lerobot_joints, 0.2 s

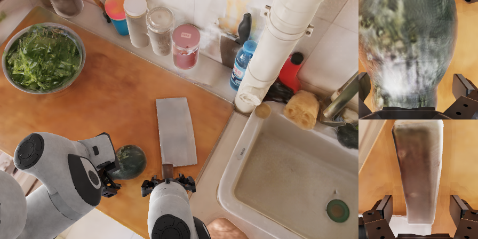R joints -103 -26 155 -154 23 200 155, 374 2 43, 45 11 -89, -23 97 1, 60. L joints -16 7 -11 -156 -69 170 56, 370 156 57, 11 -26 -96, -87 -50 3, 85. Camera 223 -50 940, 34 5 -94, 14 -99 0
{"right_j1.pos": -103.1, "right_j2.pos": -25.9, "right_j3.pos": 155.2, "right_j4.pos": -153.7, "right_j5.pos": 22.9, "right_j6.pos": 200.1, "right_j7.pos": 155.2, "right_grip.pos": 71, "left_j1.pos": -15.6, "left_j2.pos": 7.3, "left_j3.pos": -11.1, "left_j4.pos": -156.5, "left_j5.pos": -69.0, "left_j6.pos": 170.3, "left_j7.pos": 56.0, "left_grip.pos": 100}

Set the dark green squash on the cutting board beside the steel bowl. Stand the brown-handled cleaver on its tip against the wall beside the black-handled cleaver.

{"right_j1.pos": -103.0, "right_j2.pos": -26.5, "right_j3.pos": 155.1, "right_j4.pos": -152.8, "right_j5.pos": 24.1, "right_j6.pos": 199.9, "right_j7.pos": 153.6, "right_grip.pos": 71, "left_j1.pos": -16.1, "left_j2.pos": 9.4, "left_j3.pos": -11.6, "left_j4.pos": -155.9, "left_j5.pos": -69.5, "left_j6.pos": 173.5, "left_j7.pos": 56.4, "left_grip.pos": 100}
